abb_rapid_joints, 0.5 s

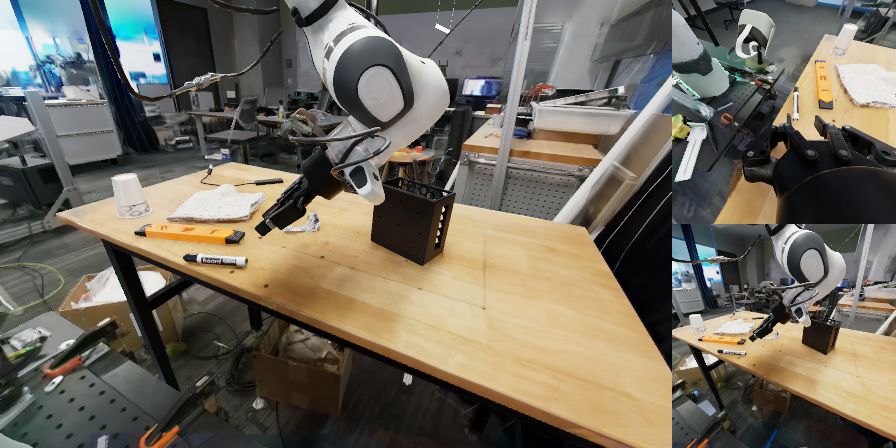R joints -22 16 -3 -120 29 93 23, 416 -52 95, -34 67 -66, 88 47 2, 47. Camera 68 -374 322, 79 42 -44, 48 -88 3
MoveAbsJ [-21.7,16.1,-2.6,-119.6,28.7,93.3,23.4], vmax, fine, tool0;
g_MoveTo 46.8;

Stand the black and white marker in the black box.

MoveAbsJ [-21.8,16.6,-3.0,-122.6,30.9,96.2,25.0], vmax, fine, tool0;
g_MoveTo 46.9;
